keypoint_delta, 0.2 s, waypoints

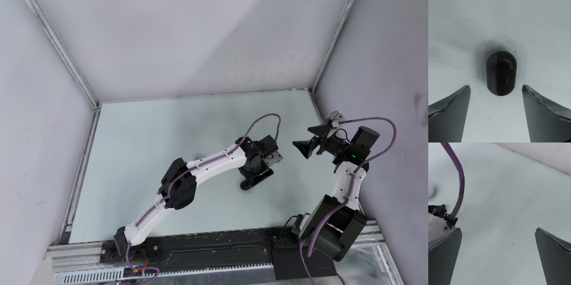R 309 722 511, -67 13 73, 74 0 68, 85. L 125 904 431, 24 96 15, 50 1 -87, 60. Camera 956, -1 83 56, 100 2 0

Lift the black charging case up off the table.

R500500500496500497503500503 L504528498490503496497504490
